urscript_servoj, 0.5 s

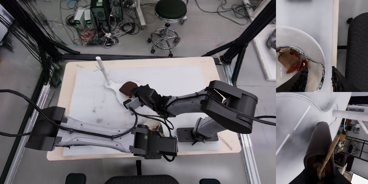R joints 60 93 29 32 13 -82, 232 12 66, 62 59 -52, 37 38 85, 18. L joints -98 106 78 -46 -2 -7, -48 -90 83, -1 -28 -96, -100 1 1, 36. Camera -70 -19 737, 40 0 -92, -3 -100 -1
servoj([1.0559, 1.6256, 0.5013, 0.5555, 0.2332, -1.4272]) # right
rq_move(207) # right
servoj([-1.7036, 1.8437, 1.3583, -0.8034, -0.0305, -0.1305]) # left
rq_move(157) # left

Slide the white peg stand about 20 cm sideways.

servoj([1.0544, 1.6343, 0.5145, 0.5688, 0.2240, -1.4279]) # right
rq_move(44) # right
servoj([-1.6908, 1.6783, 1.4818, -1.0722, -0.0332, -0.1642]) # left
rq_move(142) # left
